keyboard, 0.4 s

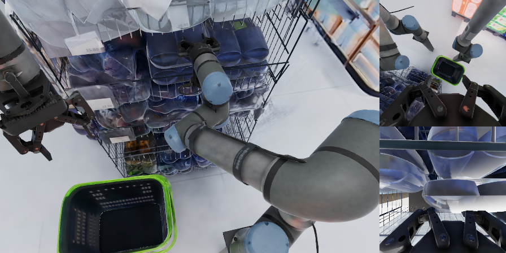R 14 551 703, -21 21 95, -98 0 -21, 61. L -247 453 230, 15 97 -21, -81 0 -59, 83. Camera 1634, 0 85 52, 100 0 0

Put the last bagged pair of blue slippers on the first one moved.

R> a1 f8 w3 k2 l1 x40 L> x1
